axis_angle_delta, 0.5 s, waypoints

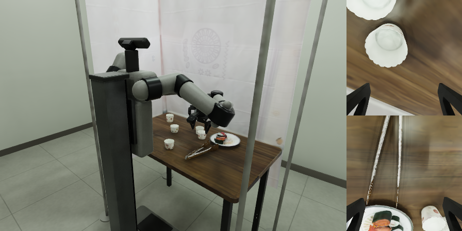R 306 -172 138, 0 4 -100, 0 100 4, 89. L 518 -8 102, 9 9 -99, -58 81 2, 78. Camera -627 -767 625, 72 61 -34, 65 -76 0

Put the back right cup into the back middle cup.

right gripper: 8.9
left position: -0.1 -3.3 0.0; rotation: -0.23 -0.97 0.04 0.8; gripper: 7.9
